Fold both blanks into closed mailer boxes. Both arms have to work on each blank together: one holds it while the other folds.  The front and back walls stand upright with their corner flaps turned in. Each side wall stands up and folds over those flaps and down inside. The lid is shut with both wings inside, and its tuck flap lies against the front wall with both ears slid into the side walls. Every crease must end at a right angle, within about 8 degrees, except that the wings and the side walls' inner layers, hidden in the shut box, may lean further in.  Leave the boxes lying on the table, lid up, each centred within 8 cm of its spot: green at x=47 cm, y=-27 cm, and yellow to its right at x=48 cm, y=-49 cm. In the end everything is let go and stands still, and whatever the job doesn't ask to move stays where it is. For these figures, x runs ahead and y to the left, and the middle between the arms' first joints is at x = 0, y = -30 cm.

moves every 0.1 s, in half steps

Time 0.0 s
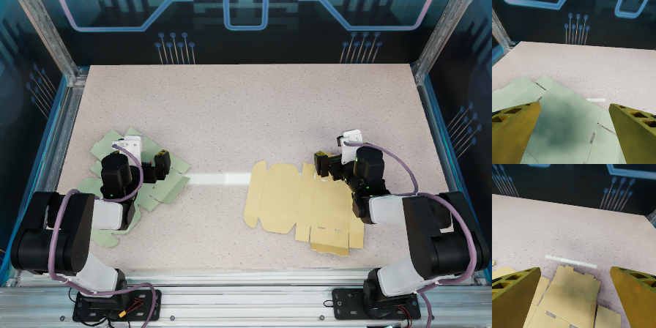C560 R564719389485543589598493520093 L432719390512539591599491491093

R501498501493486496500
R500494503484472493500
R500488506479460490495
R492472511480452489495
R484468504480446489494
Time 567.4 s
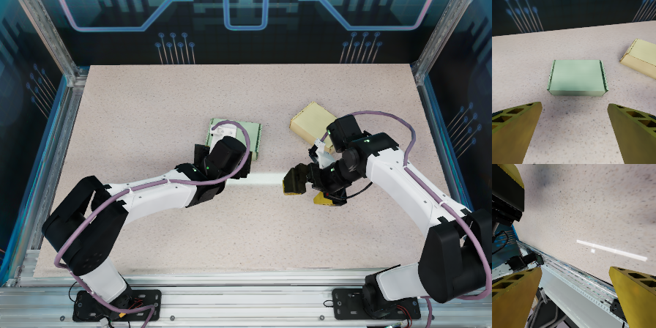C560 R534707347443582498582557501090 L487711385510560580599502486089

L506494503
L506496503
L506498503
L504498501
hold
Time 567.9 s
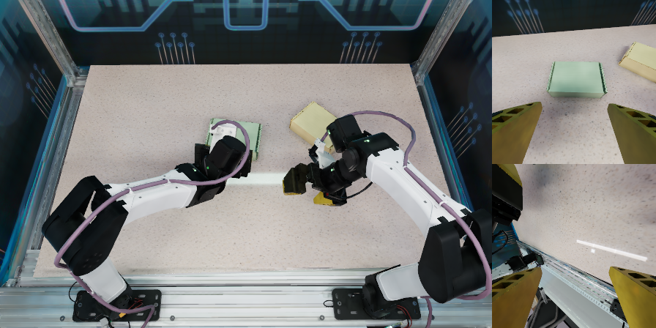C560 R534707347443582498582557501090 L487710386511559580599501486089

hold
hold
hold
hold
hold
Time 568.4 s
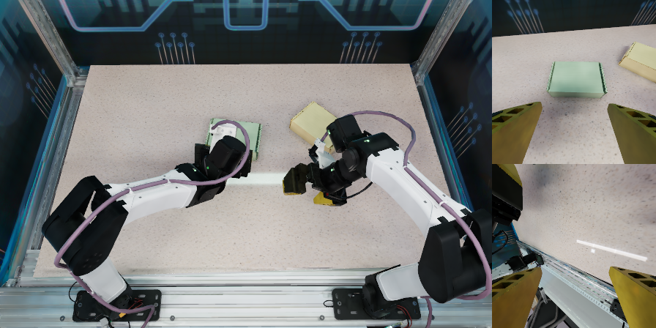C560 R534707347443582498582557501090 L487710386511559580599501486089

hold
hold
hold
hold
hold
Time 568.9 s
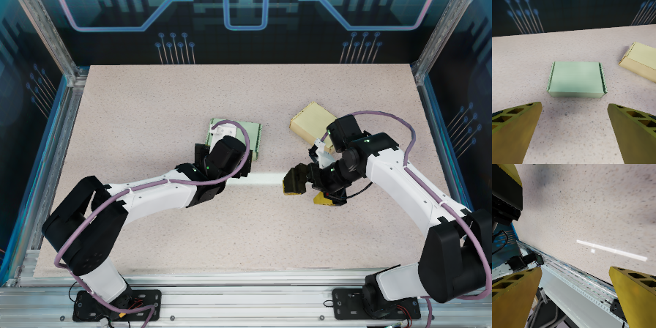C560 R534707347443582498582557501090 L487710386511559580599501486089

done
